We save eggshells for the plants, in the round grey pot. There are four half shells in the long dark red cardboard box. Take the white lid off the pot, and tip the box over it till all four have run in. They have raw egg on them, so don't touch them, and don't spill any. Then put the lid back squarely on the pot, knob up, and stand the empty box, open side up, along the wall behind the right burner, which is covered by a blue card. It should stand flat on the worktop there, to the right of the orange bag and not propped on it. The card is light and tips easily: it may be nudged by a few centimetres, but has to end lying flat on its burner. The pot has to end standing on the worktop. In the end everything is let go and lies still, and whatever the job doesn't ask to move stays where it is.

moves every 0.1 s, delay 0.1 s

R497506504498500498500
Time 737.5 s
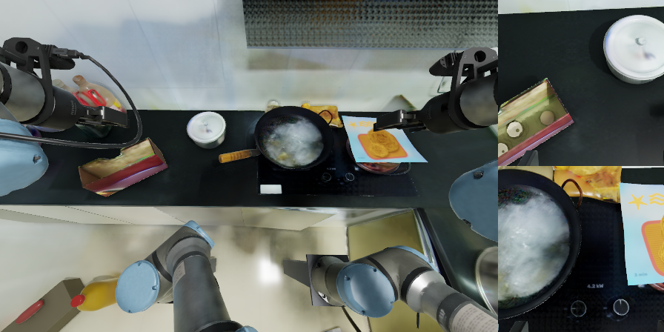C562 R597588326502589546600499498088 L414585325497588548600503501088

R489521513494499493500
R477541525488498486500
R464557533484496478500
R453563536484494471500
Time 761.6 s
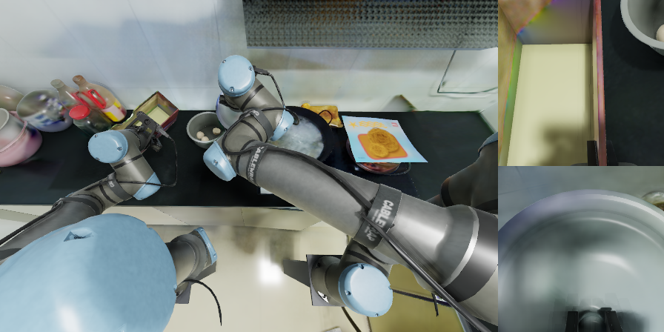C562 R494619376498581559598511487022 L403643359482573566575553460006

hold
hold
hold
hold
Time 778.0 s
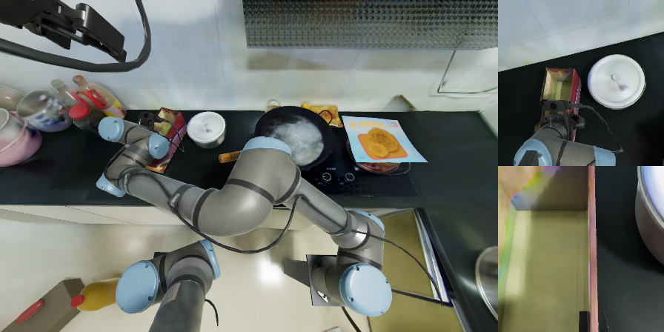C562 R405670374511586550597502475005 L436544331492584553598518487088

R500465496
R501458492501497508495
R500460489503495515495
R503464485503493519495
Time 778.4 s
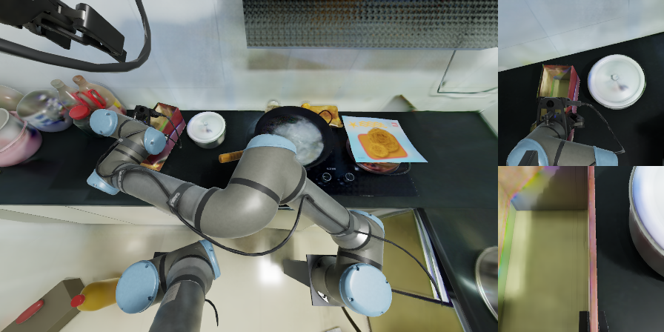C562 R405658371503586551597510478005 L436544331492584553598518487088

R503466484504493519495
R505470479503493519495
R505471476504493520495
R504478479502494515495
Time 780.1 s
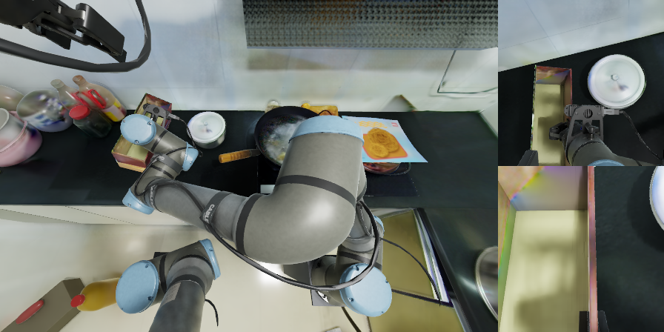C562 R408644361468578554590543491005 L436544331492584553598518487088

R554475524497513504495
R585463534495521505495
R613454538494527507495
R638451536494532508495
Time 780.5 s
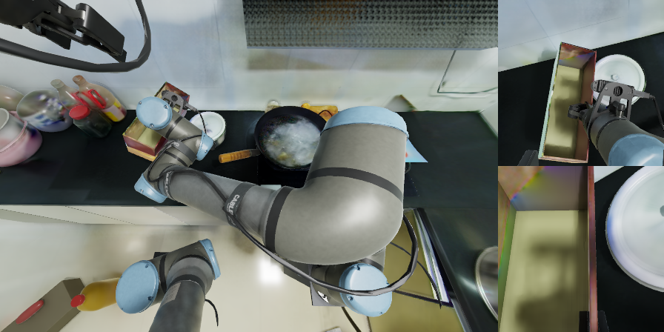C562 R429634370474579556584546473005 L436544331492584553598518487088

R595469521496522506495
R605470514496524506495
R627469506495529509495
R615473505496526507495
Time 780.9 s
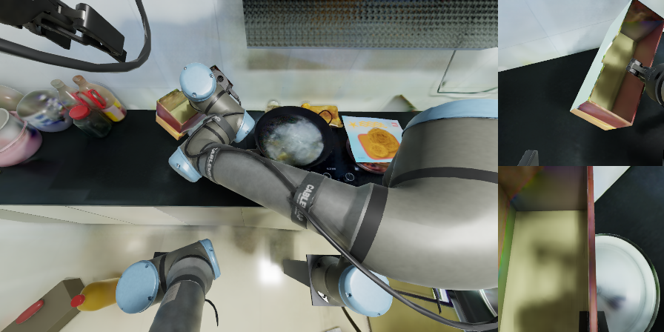C562 R478618379488581558562551441005 L436544331492584553598518487088

R616477494497527508495
R629483482497531509495
R618484484498528508495
R609490474498527508495
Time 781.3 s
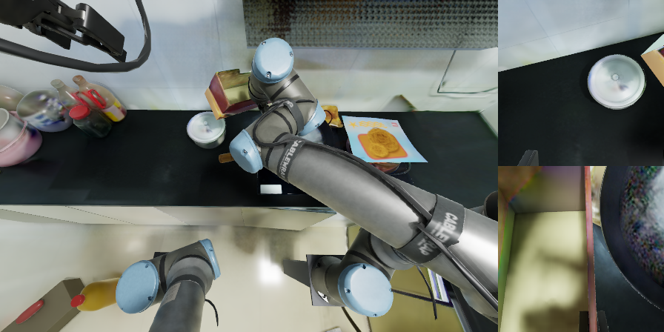C562 R517610376499582557535554423005 L436544331492584553598518487088

R614496462498529508495
R602497465499526507495
R588502461500524506495
R586508455500525507495
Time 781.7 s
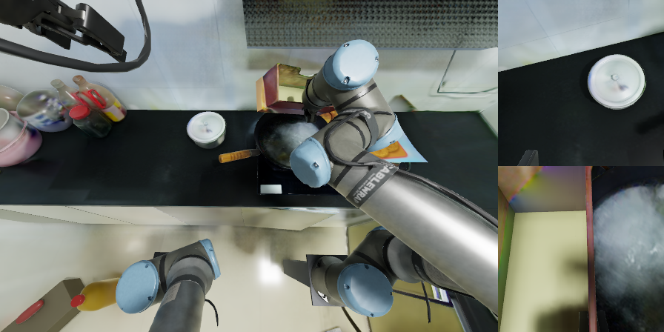C562 R554608364510583554503555416005 L436544331492584553598518487088

R609512440500532509495
R584513447500527507495
R560513458500520505495
R536510473500512503495
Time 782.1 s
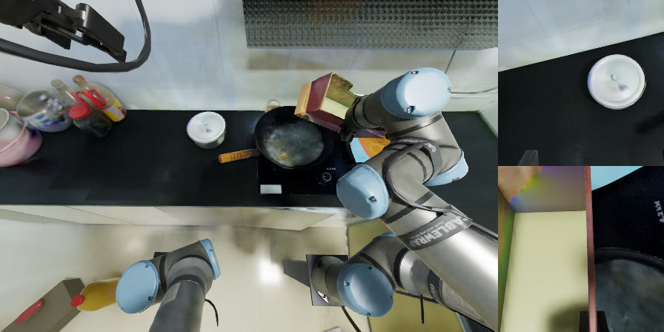C562 R588612345520585549468553422005 L436544331492584553598518487088

R515506488500505502495
R503503497
hold
hold
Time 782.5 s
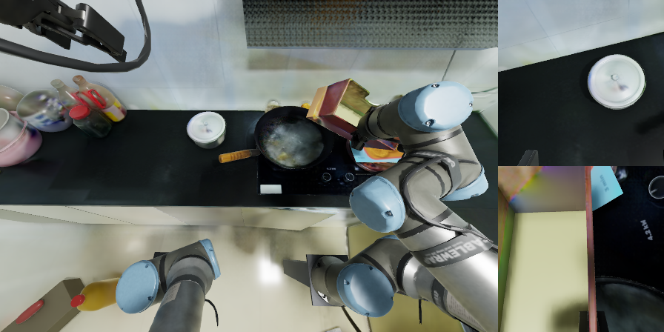C562 R592613342521585549463553423005 L436544331492584553598518487088

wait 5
R502500504500500499495
R506498515500499497495
R512496531501498495495
R521495547501498493495
R531498560501497491495
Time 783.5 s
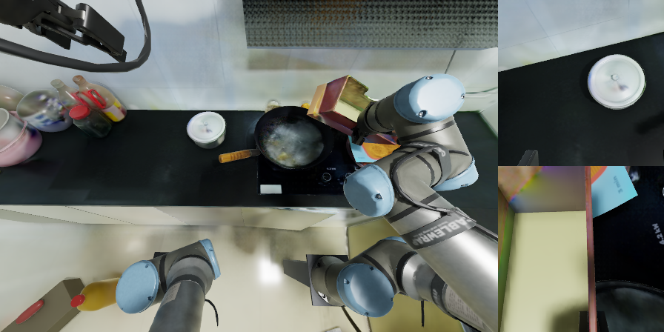C562 R595613349524584549467554423005 L436544331492584553598518487088

R543503570500497489495
R556511576500497487495
R569520578499497486495
R582529575498497485495
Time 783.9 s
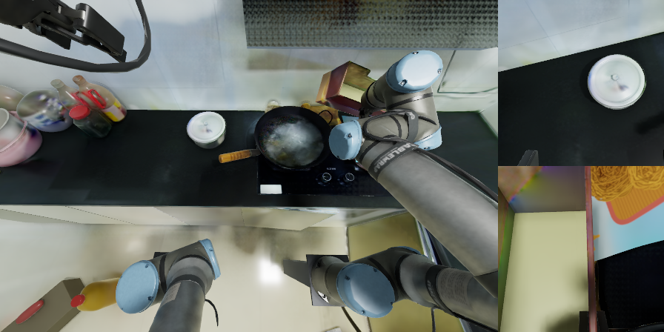C562 R611615374533580550477558422005 L436544331492584553598518487088

R591537567497497485495
R597544556496498485495
R597548544495499486495
R592548532495499488495
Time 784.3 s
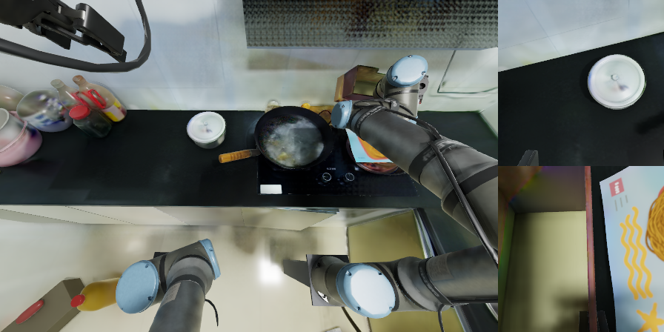C562 R643629398546574548491558419005 L436544331492584553598518487088

R580544520496500490495
R562536511497500492495
R539523506498500495495
R518509503
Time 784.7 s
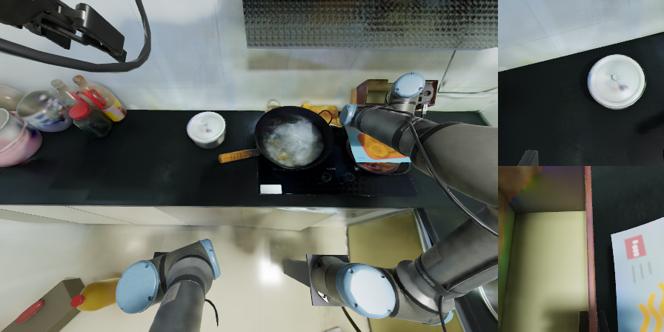C562 R672645406555570545499554416005 L436544331492584553598518487088

R505501501
hold
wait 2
R499502502498500500495
R499504503496500500495
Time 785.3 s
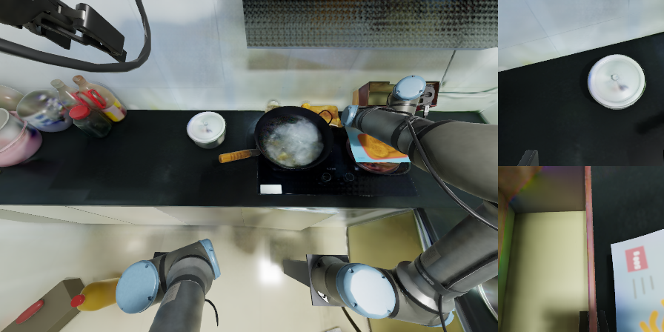C562 R673646406555570544499554416005 L436544331492584553598518487088

R499509506493500499495
R499511507491500499495
R498514508490500499495
R498513508490500500495
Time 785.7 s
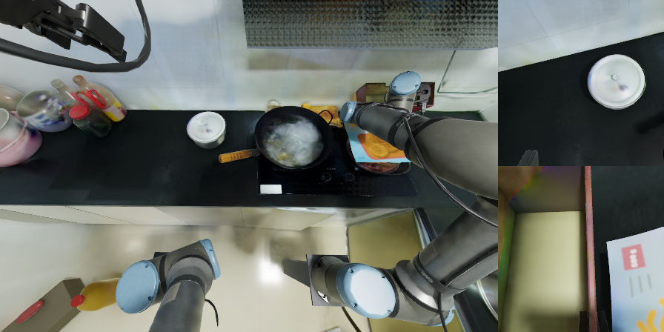C562 R673649408556574537499545411005 L436544331492584553598518487088

R498514508490501500495
R498513507491501499495
R498514506492501499495
R497514506492500499495
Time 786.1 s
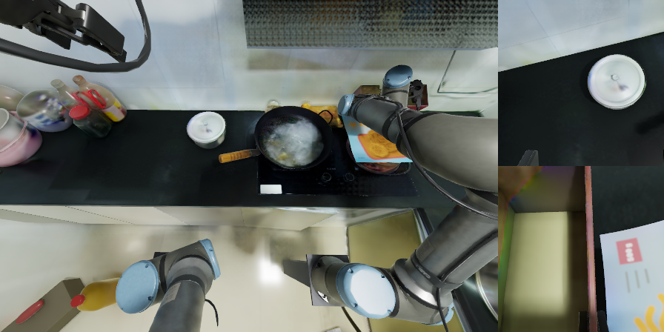C562 R672654410557577528499534406005 L436544331492584553598518487088

R498514506492500499495
R497514506492500499495
R499510504495500500495
R498509504495500500495
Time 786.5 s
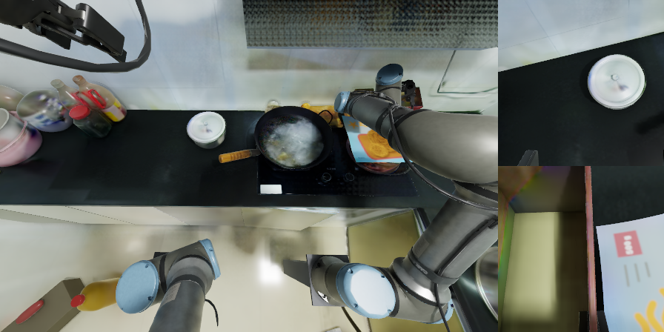C562 R672659412558579521499526404005 L436544331492584553598518487088

R499509503495500500495
R499509504494500499495
R499508504495500500495
R499508504495500500495
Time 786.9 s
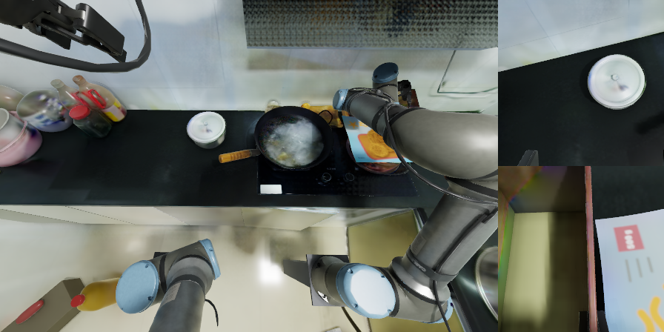C562 R672662413558580516499520402005 L436544331492584553598518487088

R499508503495500501495
R499507503496500500495
R499506503496500500495
R499506503496500500495
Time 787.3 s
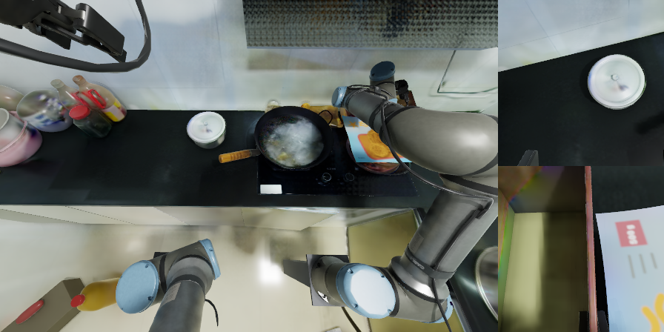C562 R671665414557581511499514401005 L436544331492584553598518487088

R499505502496500500495
R499505502497500500495
R499505502497500500495
R500504502497500501495
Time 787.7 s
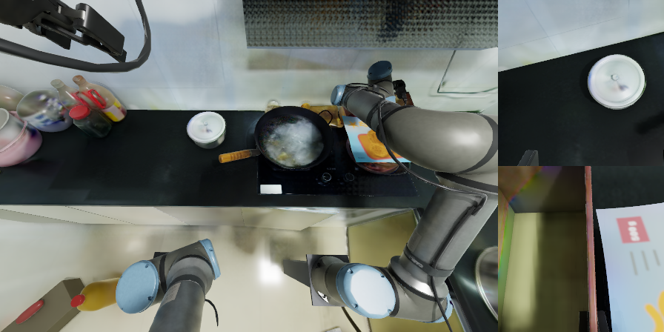C562 R671666415557582507499510401005 L436544331492584553598518487088

R499503501
R499503502498500500495
R500503501
R500503502498500500495
